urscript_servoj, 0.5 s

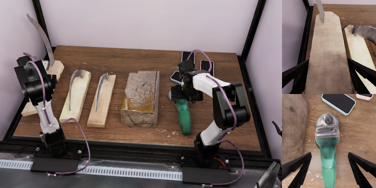R joints 20 71 44 -37 7 14, 275 -224 103, 46 4 -89, 9 -100 0, 87. L joints 33 84 43 -11 26 25, 338 441 98, 70 -5 -71, -3 -100 4, 81. Camera -668 -92 1045, 71 5 -70, 8 -100 0
servoj([0.3547, 1.2317, 0.7632, -0.6373, 0.1158, 0.2377]) # right
rq_move(3) # right
servoj([0.5694, 1.4647, 0.7511, -0.1858, 0.4461, 0.4303]) # left
rq_move(20) # left

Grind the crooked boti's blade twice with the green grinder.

servoj([0.3605, 1.2428, 0.6917, -0.5526, 0.1198, 0.2437]) # right
rq_move(1) # right
servoj([0.5651, 1.3967, 0.8194, -0.2210, 0.4583, 0.4346]) # left
rq_move(138) # left
